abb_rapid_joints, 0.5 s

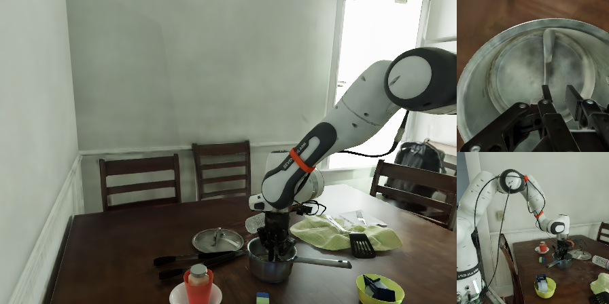R joints -28 35 9 -110 -5 145 -97, 582 -204 51, -1 2 -100, -99 15 1, 23. Camera 185 565 578, 60 -77 -22, -79 -62 3
MoveAbsJ [-27.7,35.3,8.7,-110.3,-5.0,144.5,-97.1], vmax, fine, tool0;
g_MoveTo 23.4;

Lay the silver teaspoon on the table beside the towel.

MoveAbsJ [-26.1,39.3,7.2,-108.2,-6.7,147.5,-96.0], vmax, fine, tool0;
g_MoveTo 24.1;
